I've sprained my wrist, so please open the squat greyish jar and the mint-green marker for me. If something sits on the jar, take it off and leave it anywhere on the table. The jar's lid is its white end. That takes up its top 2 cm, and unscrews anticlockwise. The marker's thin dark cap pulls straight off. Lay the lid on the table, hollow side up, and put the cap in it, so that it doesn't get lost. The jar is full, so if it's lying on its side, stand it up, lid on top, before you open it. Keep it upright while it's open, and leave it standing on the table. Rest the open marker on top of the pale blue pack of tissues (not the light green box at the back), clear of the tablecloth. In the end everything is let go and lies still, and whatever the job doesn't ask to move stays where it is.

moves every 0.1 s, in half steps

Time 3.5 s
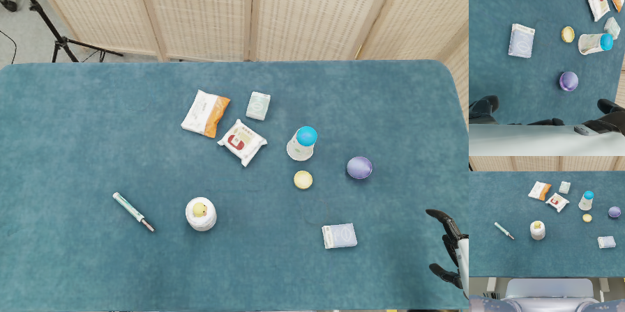C569 R593657267460579546477443579102e614595193 L388653276528580553510442581104e378588197

L528508504497500502460
L558514508495502503460
L571516510494504501481
L566516510494502501500
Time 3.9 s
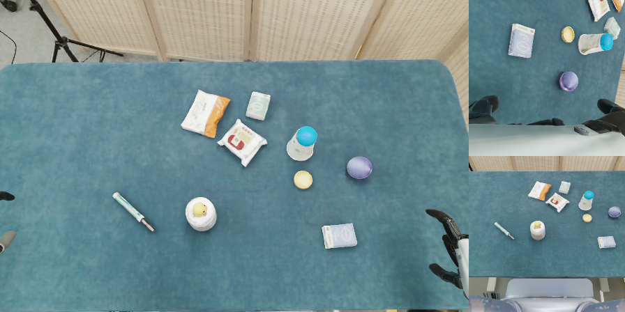C569 R593657267460579546477443579102e614595193 L398656278525583550513446583063e378590199

L569516511494502501500
L564514511494502501500
L564516511493502500500
L569516511494500501500
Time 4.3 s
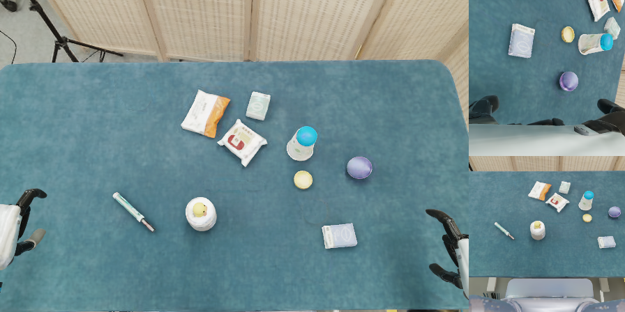C569 R593657267460579546477443579102e614595193 L411659280523586546515450585063e379594202

L561514509494502501500
L561512509493502500500
L564514511492502502500
L558512508
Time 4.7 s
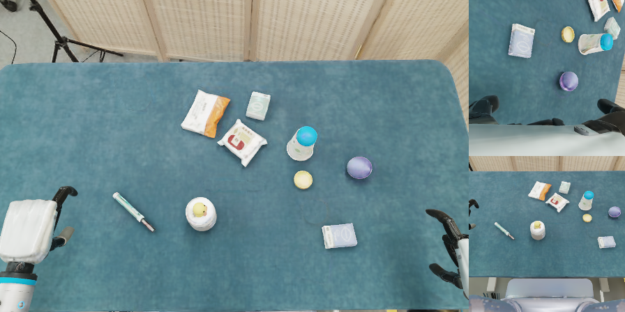C569 R593657267460579546477443579102e614595193 L423662281522588541517455587063e381600207

L555512507494502501500
L562516510491500505500
L553508508
L551510508495502499500
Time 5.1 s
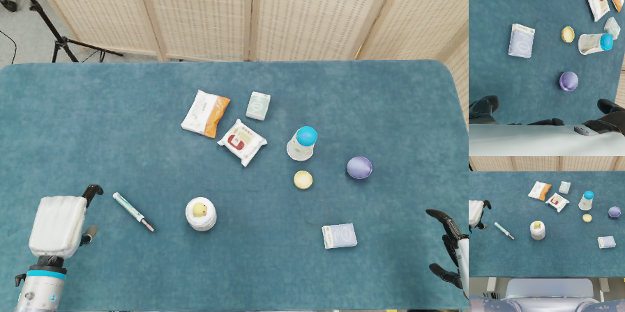C569 R593657267460579546477443579102e614595193 L434665283520591537519459589063e384607211

L559514510491502505500
L550508506494502501500
L545508506495500499500
L552514509493500504500
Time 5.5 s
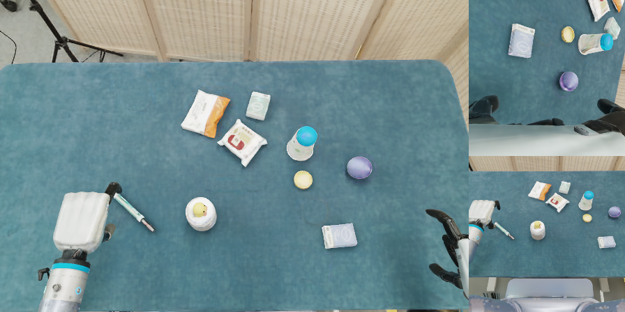C569 R593657267460579546477443579102e614595193 L443667284517593533521464591063e389613217

L571514510490504503500
L563512509490504503500
L558512508490502503500
L558514508490502503500
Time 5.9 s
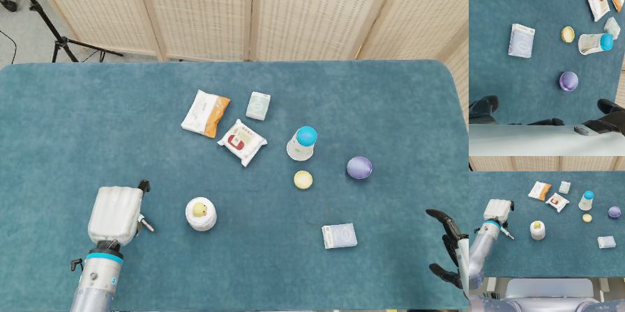C569 R593657267460579546477443579102e614595193 L456670286514596526525472593063e398620225

L555512507490502503500
L551510508491502505500
L546510508491502505500
L545512506490502506500
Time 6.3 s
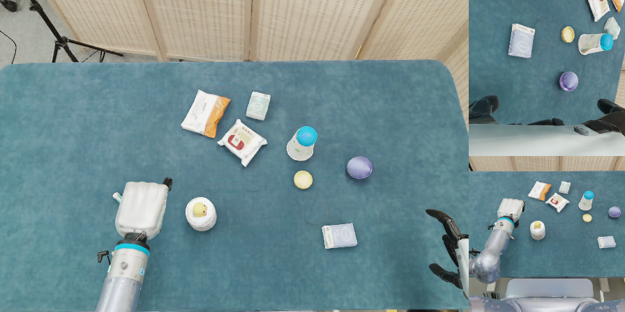C569 R593657267460579546477443579102e614595193 L466673287510598519527479594063e407623231

L541510506490502506500
L540508505490502503500
L533508504490502503500
L530508503490502506500
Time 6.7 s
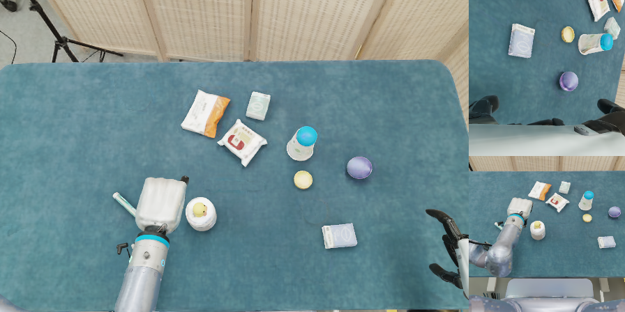C569 R593657267460579546477443579102e614595193 L473675288507599512529487595063e415624236

L528506504490502506500
L530504503491502505500
L517502502
L514504501494502501500
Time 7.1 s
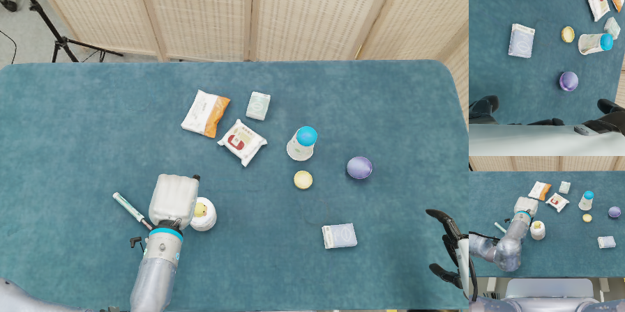C569 R593657267460579546477443579102e614595193 L477676289504600507531493595063e420624239

L514506504493502504500
L518502503495502503500
L512502500
L512502500497500502500
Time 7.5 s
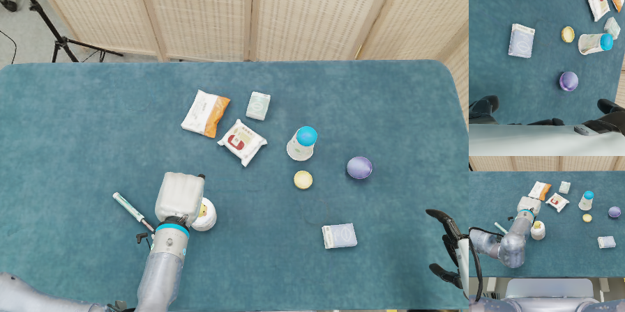C569 R593657267460579546477443579102e614595193 L479676289502600503532496595063e422623240

L513504502495502503500
L517502502495502503500
L514502501
L509500499
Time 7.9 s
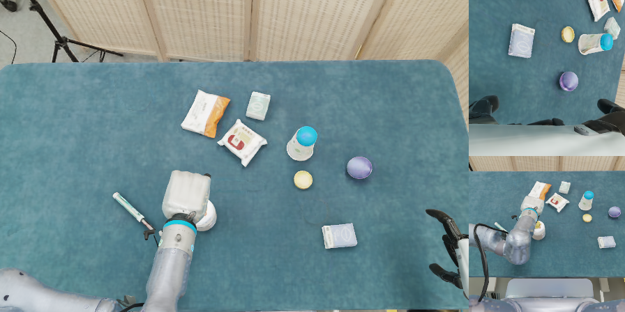C569 R593657267460579546477443579102e614595193 L482677290500600501532499595063e425622242

Le502492508
Le501490506
hold
hold
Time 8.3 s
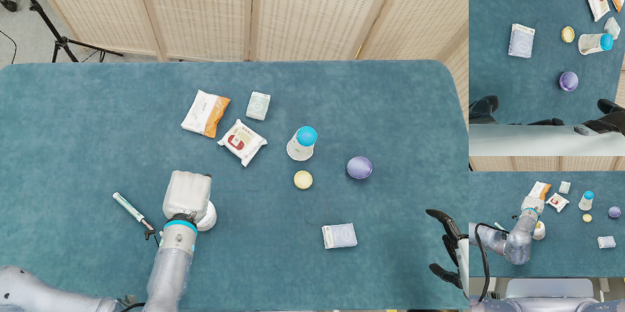C569 R593657267460579546477443579102e614595193 L482677290500600501532499595063e426622242

hold
L500530500
L500554500
L501550497
L502538499
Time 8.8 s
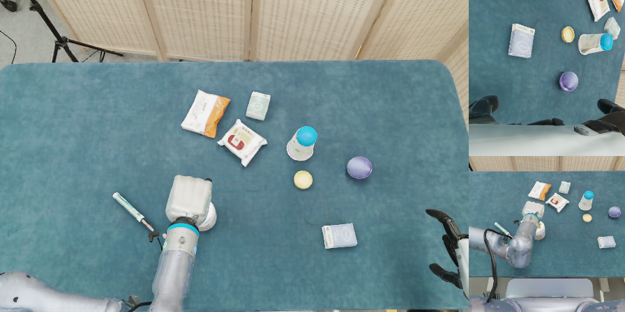C569 R593657267460579546477443579102e614595193 L482685290500600501532499595063e426624241

L500536500
L499534498e504498502
L500518500498500501460e504494507
L502504499498502501460
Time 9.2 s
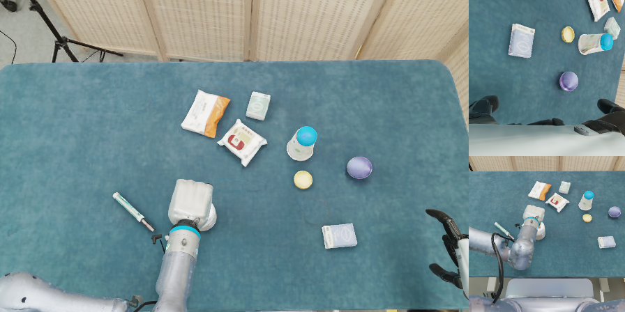C569 R593657267460579546477443579102e614595193 L482690290500600500532500595033e427625240

L500500500500500500466
L500500500500500500479
L500500500500500500479
L500500500500500500479
L500478500
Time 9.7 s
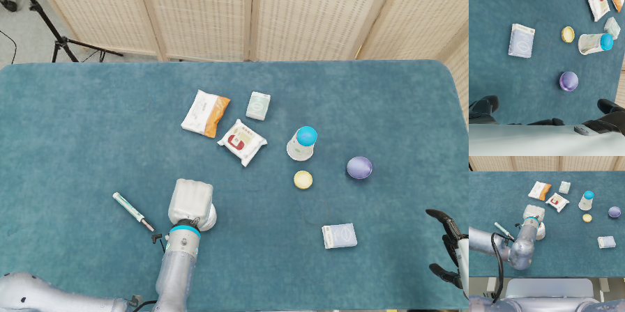C569 R593657267460579546477443579102e614595193 L482689289499600500532500595027e427625241

L500456500
L502464503
L501488502
hold
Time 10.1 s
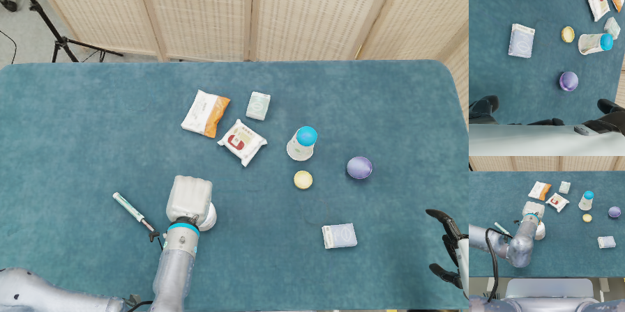C569 R593657267460579546477443579102e614595193 L482684290500600500532500595027e426622242

hold
hold
L480492521500504500490
L460486542
L462490538
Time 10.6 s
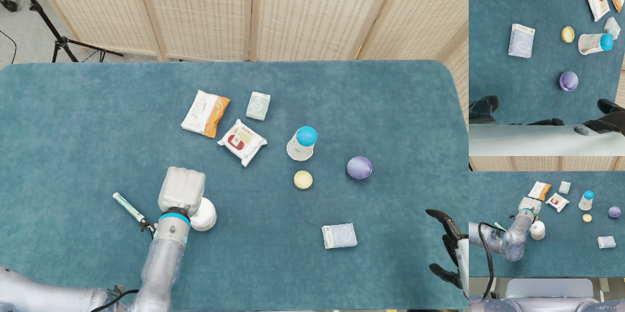C569 R593657267460579546477443579102e614595193 L477683295499600501534500594027e421619243

L467494535500504500490
L460492542499508498490
L445496553500504500490
L452508549500504500490
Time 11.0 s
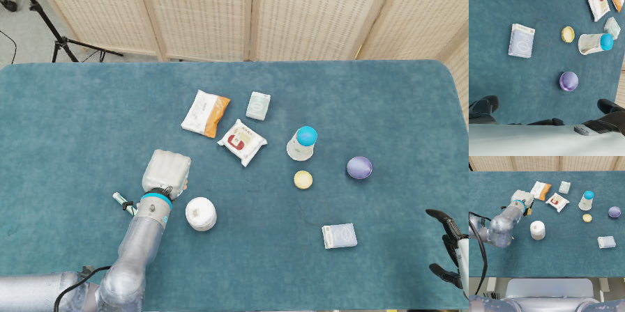C569 R593657267460579546477443579102e614595193 L470682303500600500538500593027e412613242

L458518543498506501490
L457520541500506500490
L461524537500506500490
L465526532500506500490
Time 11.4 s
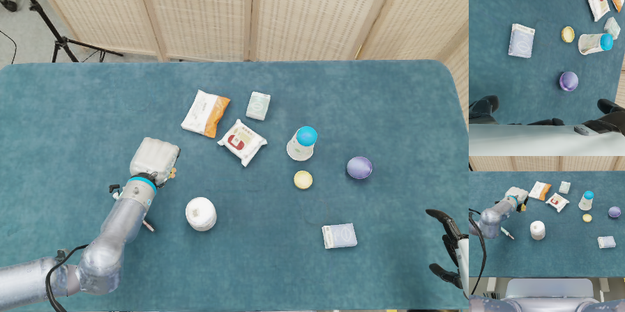C569 R593657267460579546477443579102e614595193 L462686311500600500542500591027e407611240

L478532522500506500490
L485540511500506500490
L496546500498506501490
L499546498498506501490
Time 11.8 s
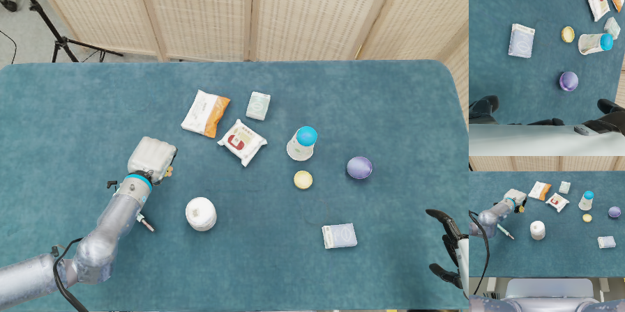C569 R593657267460579546477443579102e614595193 L459693314500600500545500589027e407614238

L501542497500506500490
L498540497500508500490
L498536497500508500490
L499534498498506501490
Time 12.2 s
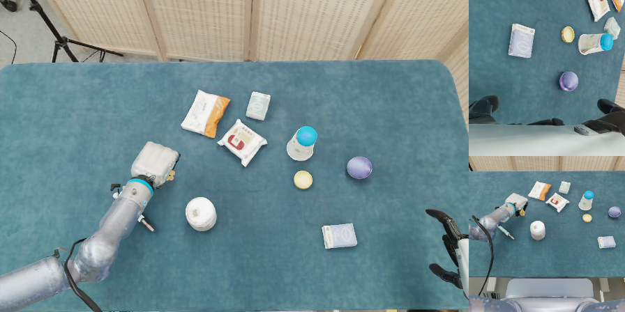C569 R593657267460579546477443579102e614595193 L459700314500600500550500587027e408618235

L501522497e506506499
L499518498500504500490
L500518500
L499516498500504500490
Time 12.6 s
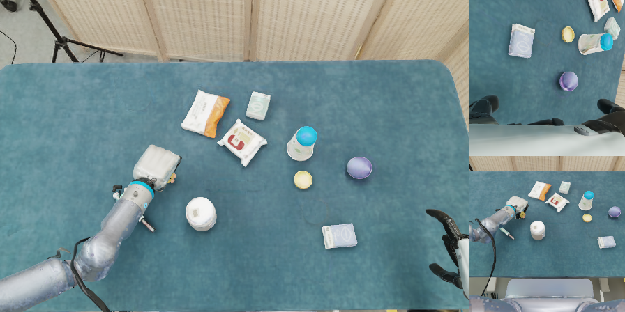C569 R593657267460579546477443579102e614595193 L459704314499600500552500585027e409621235

L502512499
L498514501500502500490
L499514498
L499512498
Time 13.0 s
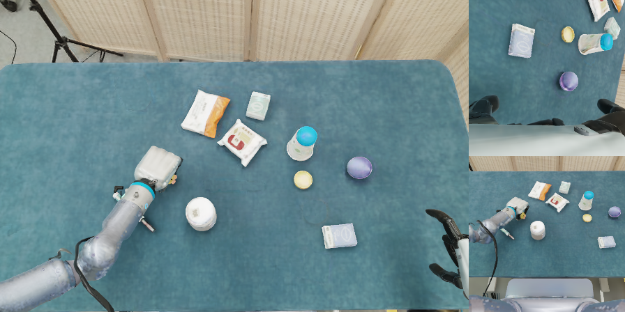C569 R593657267460579546477443579102e614595193 L460707314499600500553500585027e409622234

L499512498499502498490
L499510498
L497508499
L500504500
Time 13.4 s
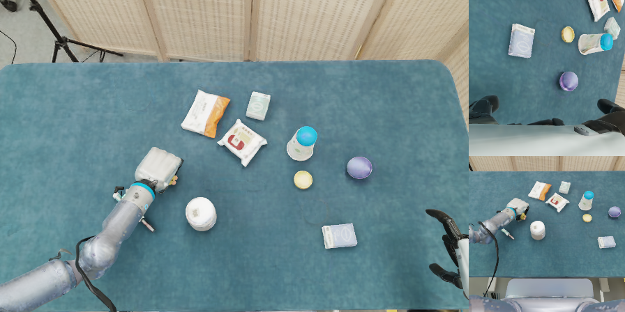C569 R593657267460579546477443579102e614595193 L460708314500600500554500584027e410624233

hold
hold
hold
L499502498500500500533
L499502498500500500533
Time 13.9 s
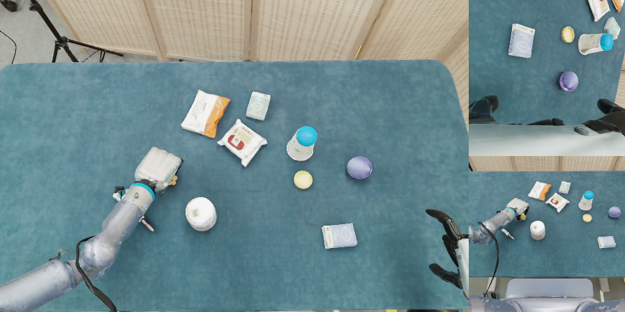C569 R593657267460579546477443579102e614595193 L459708314500600500554500584036e410624233

L500502500500500500521
L500500500500500500506
hold
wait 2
L500456500
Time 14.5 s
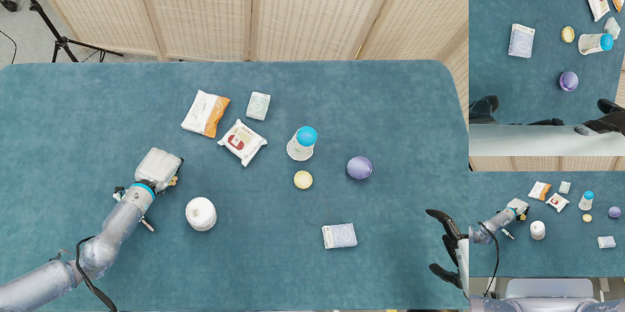C569 R593657267460579546477443579102e614595193 L460707313500600500554500584046e409622233

L500410500
L512418488500498500540
L526450469500496500540
L536468458498498501523
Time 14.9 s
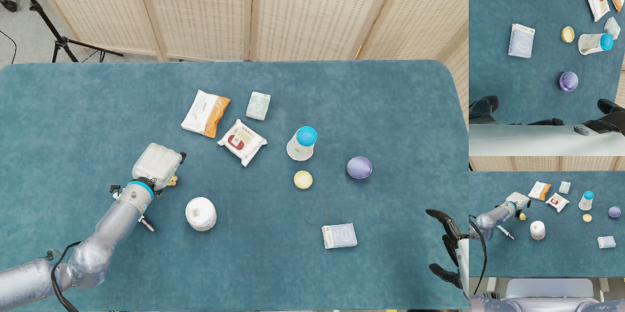C569 R593657267460579546477443579102e614595193 L463693309500600500553500585082e405613237

L531466466500498500506
L529466469
L528468468e512484516
L527474470
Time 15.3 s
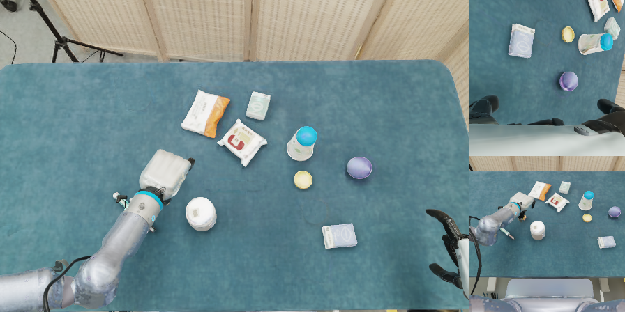C569 R593657267460579546477443579102e614595193 L469687303501600500552500585084e406610239

L527482470501498502500
L527490470
L530496468
L525498472498498501500
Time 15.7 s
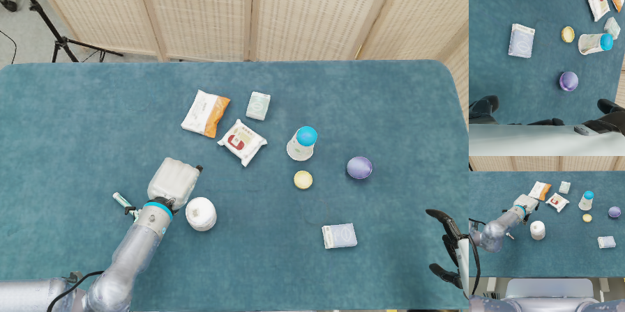C569 R593657267460579546477443579102e614595193 L475684297500600500551500586084e410612241

L523498473
L523498475
L520498479
L514500487500498500500
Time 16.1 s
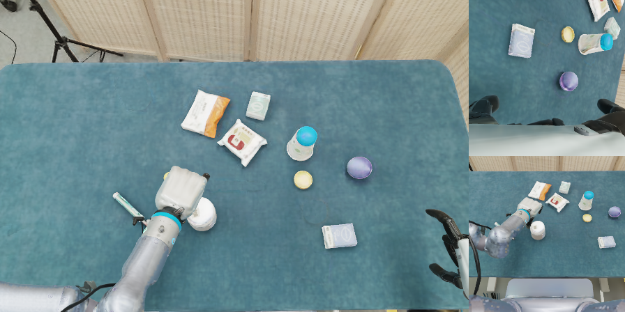C569 R593657267460579546477443579102e614595193 L478684293500600500550500587084e413614242

L510500489
L510498489
L511498491
L511498491
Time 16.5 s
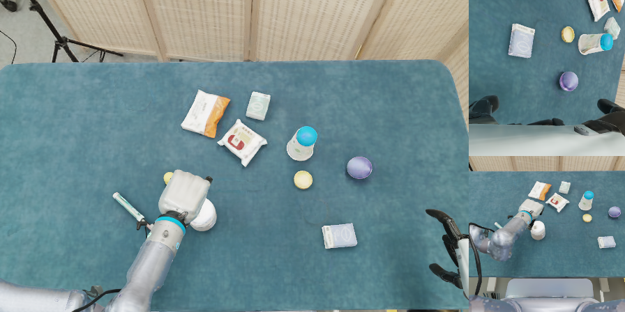C569 R593657267460579546477443579102e614595193 L480684291500600500549500587084e415616242

L510498489501500502500
L512498488
L510500489500498500500
L506500494
